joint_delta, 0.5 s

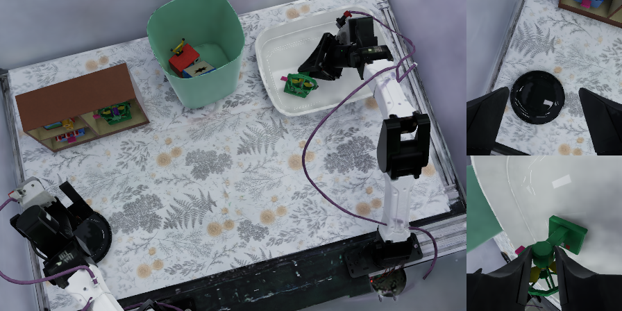R joints -7 133 108 -36 -37 36, 532 -256 84, 46 53 -71, -36 -61 -70, 30. L joints 26 71 60 -32 5 4, 310 445 196, 69 25 -68, 34 -94 0, 92. Camera 57 88 1387, 22 -6 -97, -27 -96 0

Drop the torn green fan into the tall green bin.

R500466527447500506470 L507485519473511509500
